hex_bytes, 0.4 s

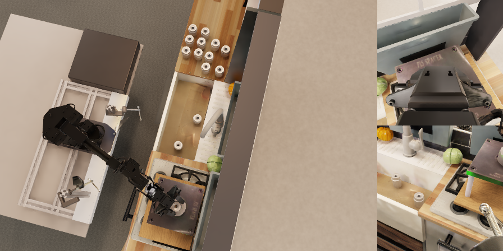R -42 1058 -29, 55 73 -41, -61 1 -79, 34. Camera 1241, 0 98 21, 100 0 0

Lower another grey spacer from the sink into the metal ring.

7D28068438077F080CFFF
